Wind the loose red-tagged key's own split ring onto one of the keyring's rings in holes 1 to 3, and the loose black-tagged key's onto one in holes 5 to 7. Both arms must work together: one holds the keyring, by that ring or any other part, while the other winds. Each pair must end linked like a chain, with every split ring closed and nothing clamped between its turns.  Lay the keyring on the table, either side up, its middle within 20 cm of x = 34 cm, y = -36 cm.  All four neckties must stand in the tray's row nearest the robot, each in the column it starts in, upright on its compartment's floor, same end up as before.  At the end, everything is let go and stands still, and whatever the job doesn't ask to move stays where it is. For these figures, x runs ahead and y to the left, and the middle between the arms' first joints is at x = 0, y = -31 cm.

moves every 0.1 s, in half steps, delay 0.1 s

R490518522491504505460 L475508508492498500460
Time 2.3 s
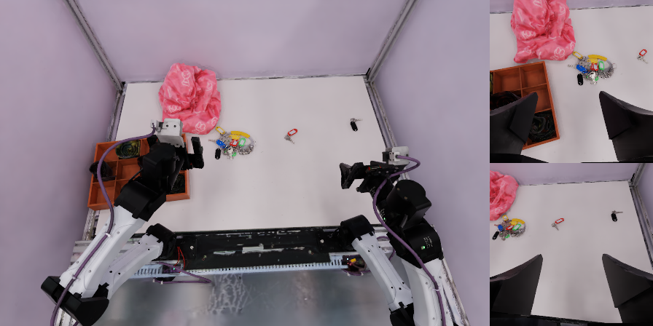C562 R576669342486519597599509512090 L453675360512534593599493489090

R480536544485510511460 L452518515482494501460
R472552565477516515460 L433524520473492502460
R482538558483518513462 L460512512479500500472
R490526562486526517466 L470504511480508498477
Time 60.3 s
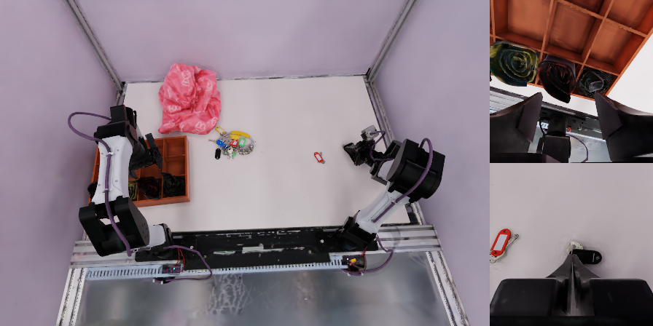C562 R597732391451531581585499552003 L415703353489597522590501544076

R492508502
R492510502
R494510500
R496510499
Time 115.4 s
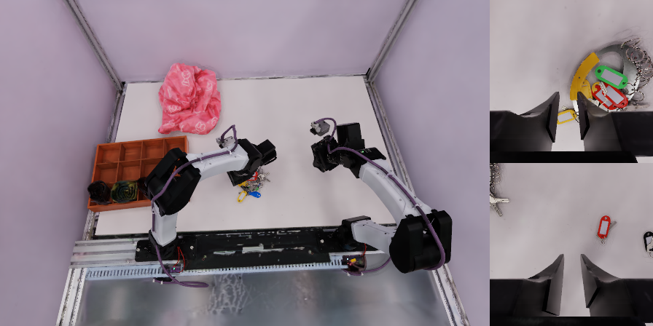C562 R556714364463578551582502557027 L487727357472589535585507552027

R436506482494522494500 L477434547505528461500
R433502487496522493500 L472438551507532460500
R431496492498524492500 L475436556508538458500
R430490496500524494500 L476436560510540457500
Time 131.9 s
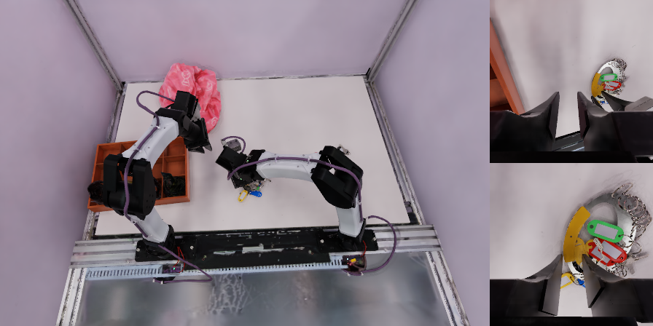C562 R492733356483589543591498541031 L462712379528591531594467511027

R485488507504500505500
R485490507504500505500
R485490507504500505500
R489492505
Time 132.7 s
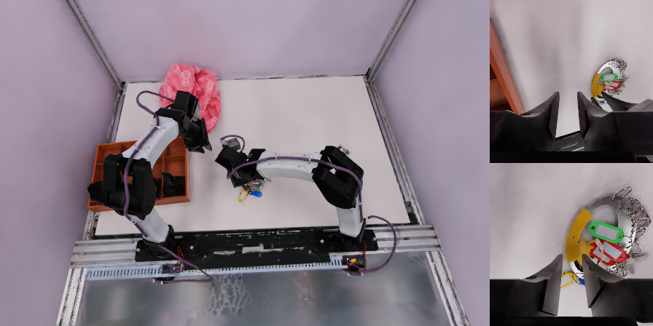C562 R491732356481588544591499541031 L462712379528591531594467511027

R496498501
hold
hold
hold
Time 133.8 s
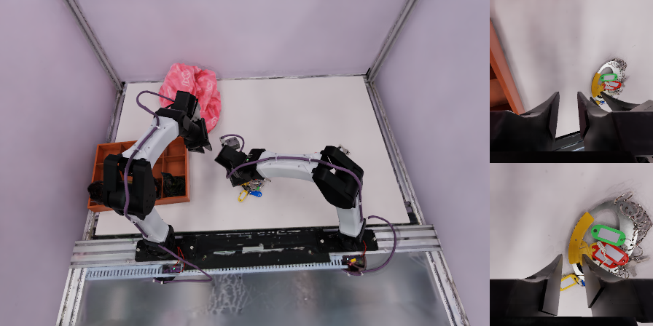C562 R490731357479587545591501541031 L462712379528591531594467511027

R508522498
R510524497
R511526495
R513526494498500494500
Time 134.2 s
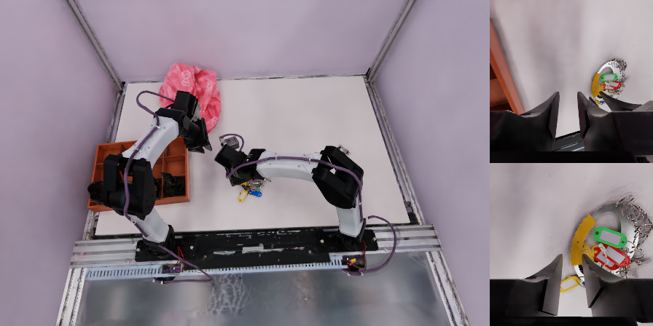C562 R489731358478586545591502541031 L462712379528591531594467511027

R515526493496500493500
R517528493496500493500
R519528492496500493500
R516528491496500493500
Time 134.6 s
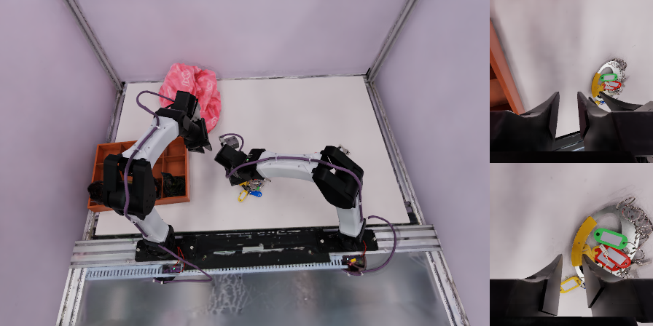C562 R489731357478586545591502541031 L462712379528591531594467511027

R515524493496500493500
R507514496
R504512499
R504512499
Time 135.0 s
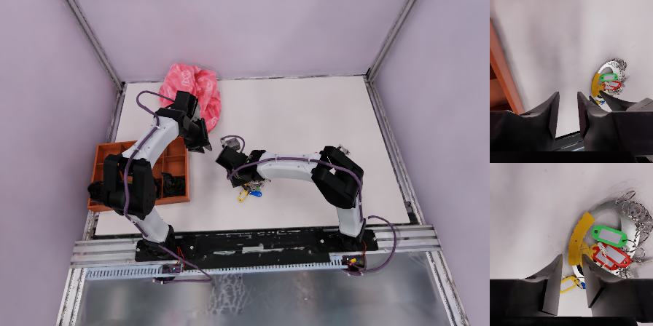C562 R490733357479587545591501541031 L462712379528591531594467511027

R504512499
R504508499
R502504499
hold
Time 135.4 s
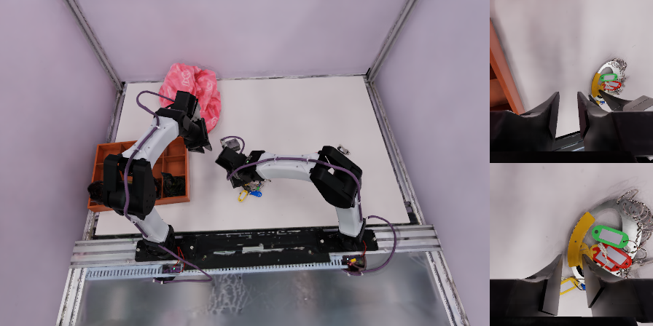C562 R490734357480587544591500541031 L462712379528591531594467511027

hold
R502502499499500498469
R502502499500500500469
R501502498500500500479
R499500498500500500484
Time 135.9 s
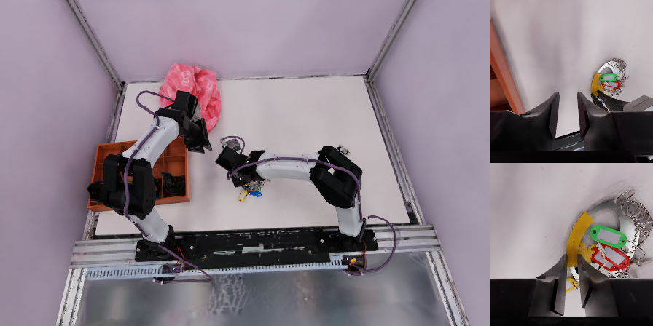C562 R491734357480587545591500541017 L462712379528591531594467511027

R499502498500500500484
R499502498500500500484
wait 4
R499498498 L501500502500500500482
R502496499 L501500502500500500482
R502490499 L500500500500500500487
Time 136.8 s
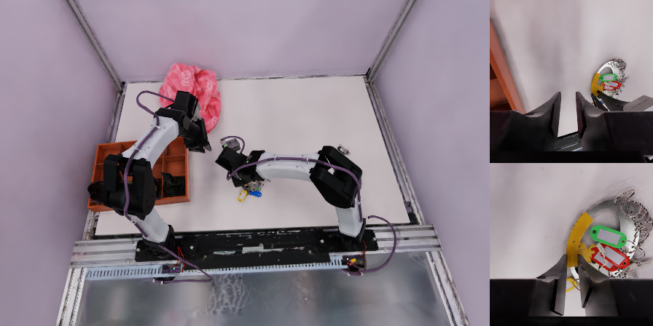C562 R491734357480587545591500541017 L462712379528591531594467511008

R502484499
R504478499500496500490
R508472498500490500490
R515470495500478500490
R524466490500464500490
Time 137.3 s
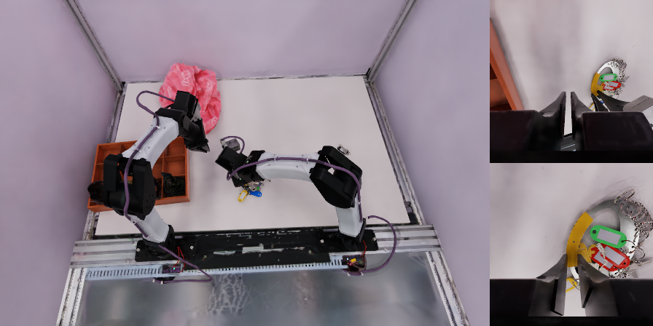C562 R491734357480587544590499543017 L462712379528591531594467511008

R532468488498454501490
R534468489501450502490
R530468495502446506490
R526466496504446507490
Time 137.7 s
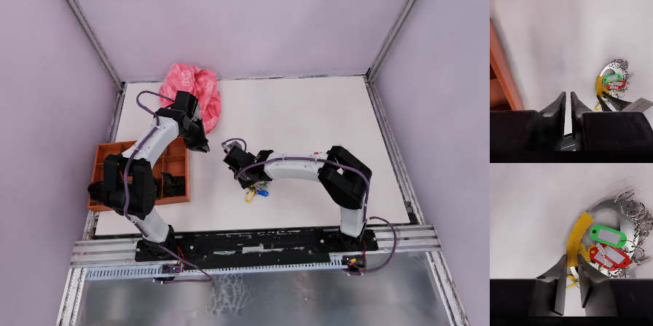C562 R497734354474589537580499560017 L462712379528591531594467511008

R524466497504444507490
R522466497505444509490
R521466500505444511490
R521466500504444511490
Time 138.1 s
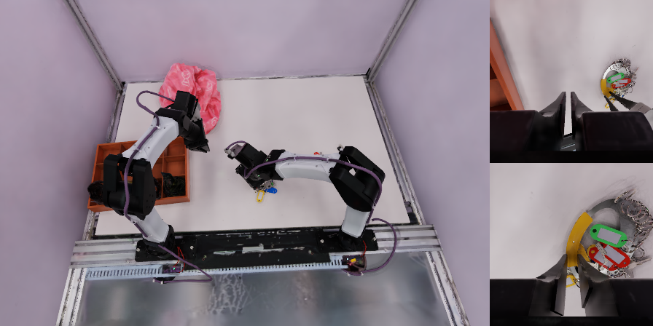C562 R503734353467590528564500577017 L462712379528591531594467511008

R521466502504444511490
R523468501506442513490
R525468501506442513490
R527468500506442513490
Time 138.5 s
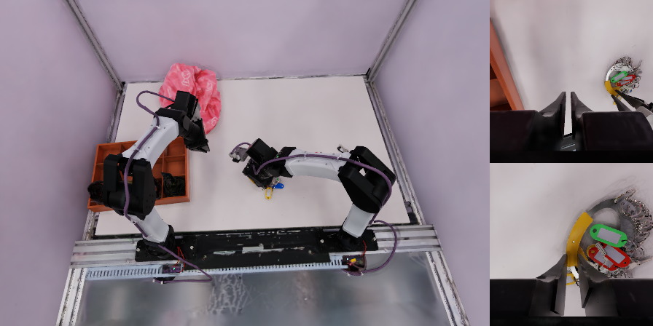C562 R510733353460590518544501590017 L462712379528591531594467511008

R526468503505442511490 L516500499499498502500
R530468501505442511490 L532502496499494502500
R531468499503442510490 L561502494495490506500
R533468498503442510490 L586500493494488506500
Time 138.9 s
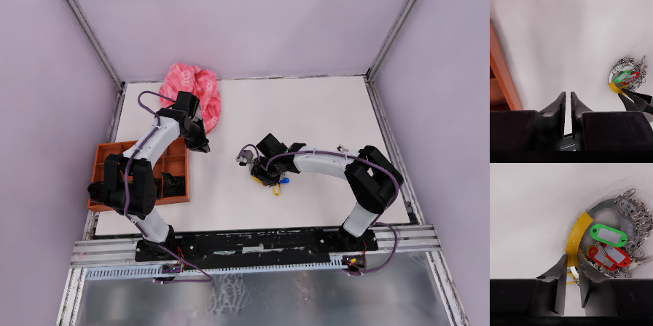C562 R515733354456589508523502597017 L465713378527592530594468513008

R522470497503452510490 L573498499495488506500
R518470497503456510490 L574492502495482506500
R518468497503458510490 L572488503496478507500
R518468499503460510490 L576488502496478507500
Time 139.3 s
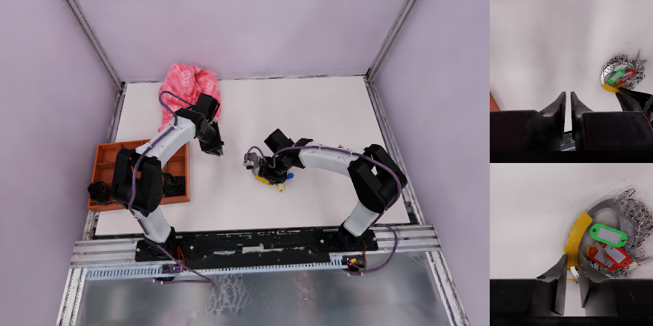C562 R520733355455589499503503600017 L477714377523593527594472518008

R517470501503464510490 L587492496494480508500
R517472501503466510490 L584494493492478509500
R509472501502474508490 L558492497494480508500
R502474501500482508490 L547500496497484505500
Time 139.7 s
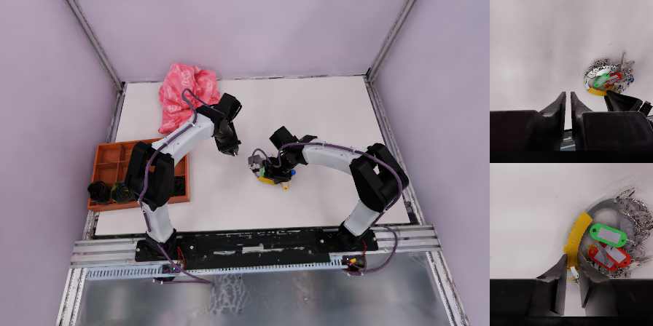C562 R524733355454588493489502599017 L491714376519595525594475524008

R498478501500490506490 L536506495497486505500
R494482500500494508490 L538512501499488504500
R492484500500496508490 L544518501501492504500
R492488500500496508490 L544520501503494503500
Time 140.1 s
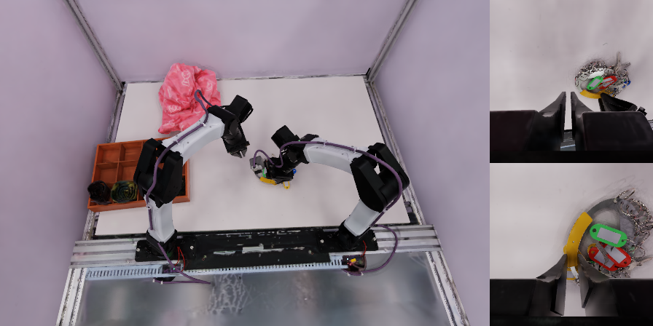C562 R524733355454589492486502599017 L495718375516596523593478529008

R492490500500496508490 L544518506506496500500
R492490500500496506490 L535506512508496500500
R492490500500496506490 L536506516510496497500
R492490500500496506490 L536504516510496497500
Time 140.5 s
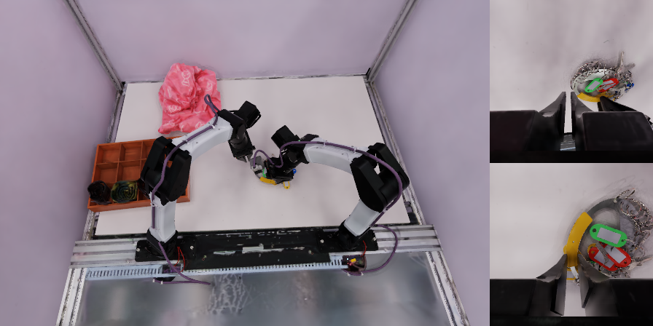C562 R524733355454589492485502599017 L499722374514597521593480530008

R492490500500496506490 L538504516510498497500
R492490500500498506490 L534500515508498498500
R492490500500498506490 L532498515510498497500
R492490500498498507490 L530496516510498497500
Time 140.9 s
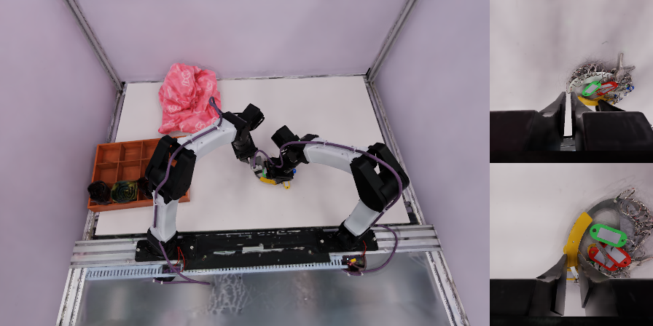C562 R524733355454588491485502599017 L501724374514597521593480530008

R492490500500498506490 L530496516510498497500
R494492500 L533500513508500498500
R494492502 L533500513508500498500
R494494502 L529496514510500497500
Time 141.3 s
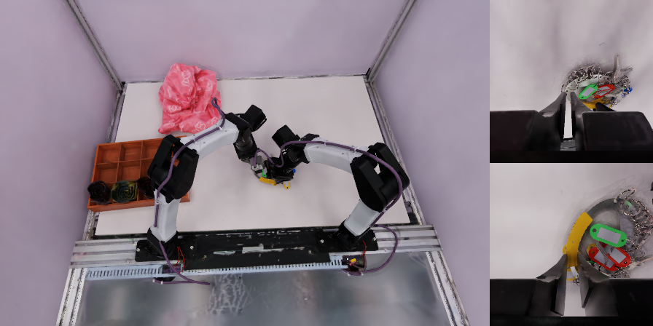C562 R524733354453587490484502599017 L503726374514597521593480530008

R497494503 L525490513510498497500
R497494503 L521486514510498497500
R497494503 L519486513510498497500
R497494503 L517486514508498498500
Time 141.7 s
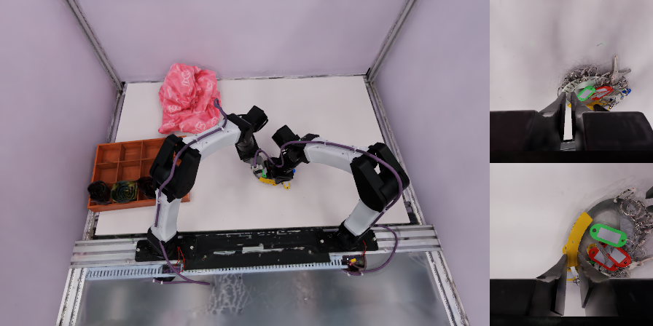C562 R524733354452587490484503599017 L504727374514597522593480530008

R497494503 L517486514508498500500
R497494503 L516488512508500498500
R497494503 L511494507
R499494502
